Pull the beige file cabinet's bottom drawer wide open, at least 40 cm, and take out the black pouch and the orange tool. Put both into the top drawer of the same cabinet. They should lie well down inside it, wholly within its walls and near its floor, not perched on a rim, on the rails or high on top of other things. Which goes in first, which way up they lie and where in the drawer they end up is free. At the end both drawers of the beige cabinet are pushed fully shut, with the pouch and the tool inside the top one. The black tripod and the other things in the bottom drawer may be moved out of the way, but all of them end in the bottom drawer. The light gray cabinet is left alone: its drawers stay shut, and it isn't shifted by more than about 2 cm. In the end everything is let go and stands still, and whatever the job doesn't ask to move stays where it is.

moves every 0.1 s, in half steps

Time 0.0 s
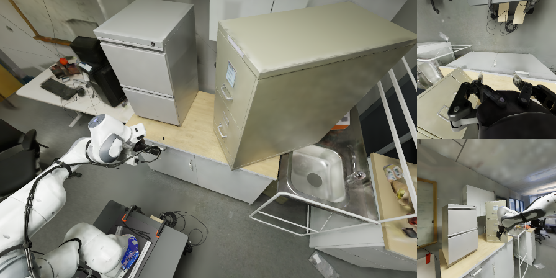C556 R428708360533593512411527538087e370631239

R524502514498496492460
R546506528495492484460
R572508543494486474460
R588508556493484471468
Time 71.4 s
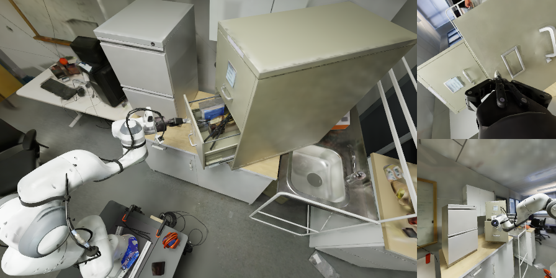C556 R480677396592520533466583545000e380629268

R638508552509504505500
R638508552509504505500
R638508552507504504500
R638508552505504503500
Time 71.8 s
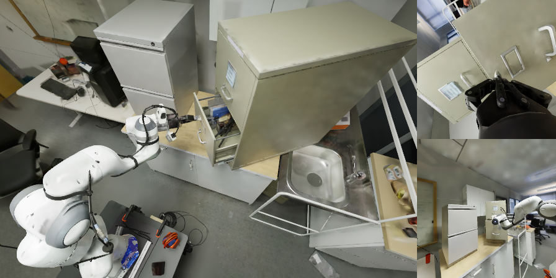C556 R494677400592521532466581547000e391631274

R640508553
R638508552
R638510552
R633510549
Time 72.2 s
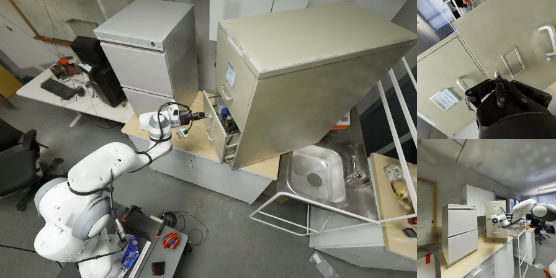C556 R508676405592521532465581547000e402635279

R623510546
R602510539
R590510536
R578510532
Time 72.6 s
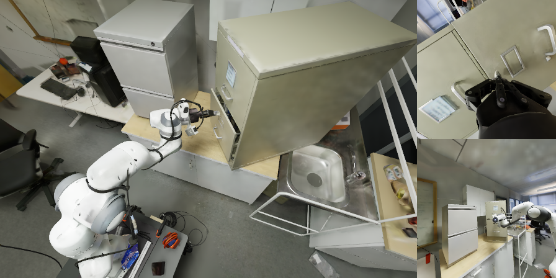C556 R518676409592521532465581547000e410638283

R571510528
R563510526
R560510524
R552510522
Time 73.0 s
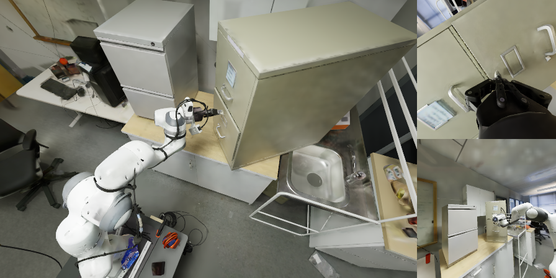C556 R523676410592522532465581547000e413641285

R552510522
R550512521
R552512522
R547512522
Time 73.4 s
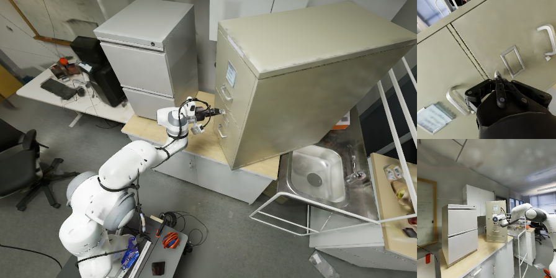C556 R525676411592522532465581547000e415642286

R544512520
R500500500500500500500
hold
hold
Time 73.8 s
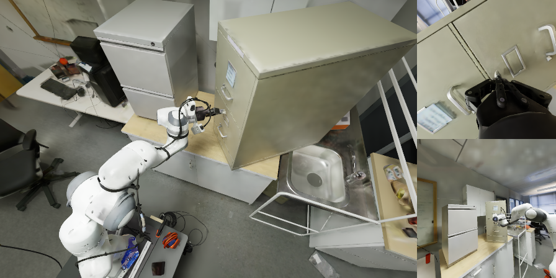C556 R526675411592521532465581547000e415642285

hold
R499508502
R499510502
R499510502
R476500494
R452490487
R426472477497500498540
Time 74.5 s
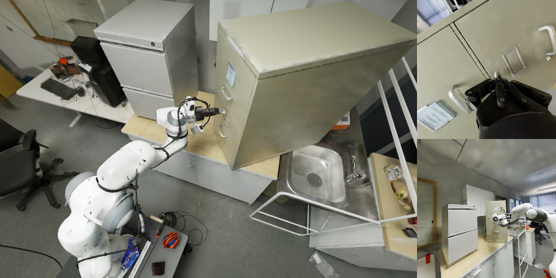C556 R524675410592521532465581547001e413641285

R405454470495500497540
R410442468486500492539
R422436468477500487529
R447434472469500482519
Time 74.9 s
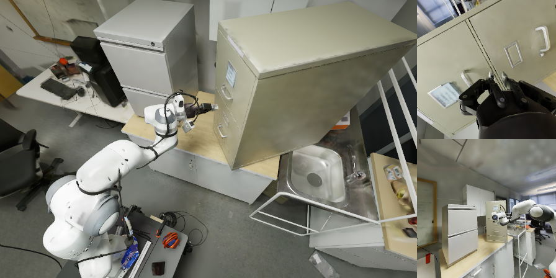C556 R513665409592519534468586540036e405636281

R466436479463500479510
R478436486462500478500
R483436493460500478500
R488434498460498478500
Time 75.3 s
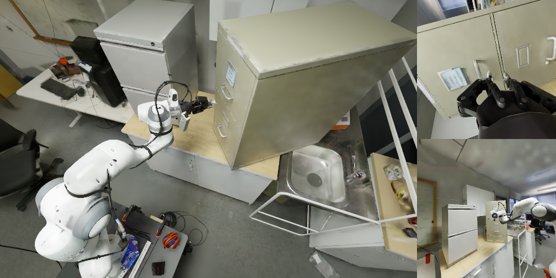C556 R510655407593514534478595521042e401634278

R489430503460498478500
R499432506463500479500
R508438511467500481500
R529458518477502487500
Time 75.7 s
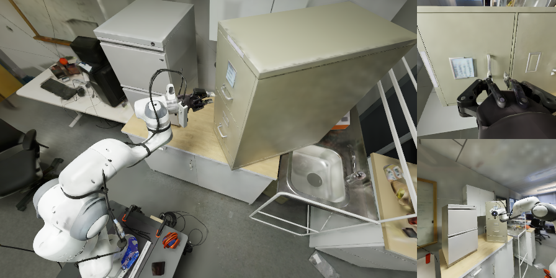C556 R510646407594510534489599502042e401634278

R545476523485502494500
R550492526490502497500
R553502528
R548506529
